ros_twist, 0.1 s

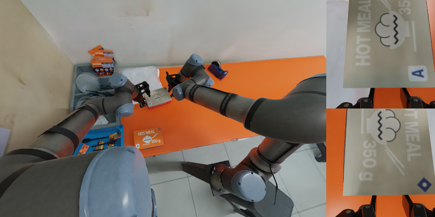R 586 -98 51, -7 33 -94, 98 20 0, 41. L 546 92 53, 7 -34 -94, -98 -20 0, 40. Camera 190 88 777, 37 -15 -92, -18 -98 9

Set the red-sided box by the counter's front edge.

right_twist: {linear: {x: 0.000, y: 0.000, z: 0.000}, angular: {x: 0.00, y: 0.00, z: 0.00}}
right_gripper: {position: 0.040}
left_twist: {linear: {x: 0.005, y: -0.001, z: 0.001}, angular: {x: 0.00, y: 0.00, z: 0.00}}
left_gripper: {position: 0.040}
